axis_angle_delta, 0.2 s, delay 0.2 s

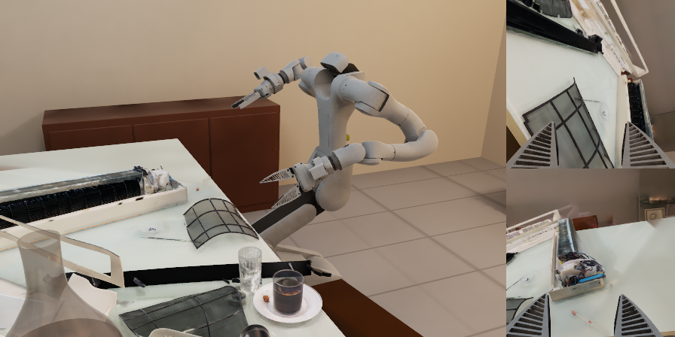R 299 -324 334, 90 13 -43, 4 -98 -20, 83. L 390 280 155, 93 -9 -37, 30 -42 86, 83. Camera 963 1684 803, -32 -88 -34, -94 34 0

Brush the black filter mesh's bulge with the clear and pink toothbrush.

right position: 1.4 0.6 -2.1; rotation: -0.37 0.50 0.78 5.6; gripper: 6.8
left position: 1.5 0.7 -0.3; rotation: 0.83 -0.11 -0.55 12.0; gripper: 7.0
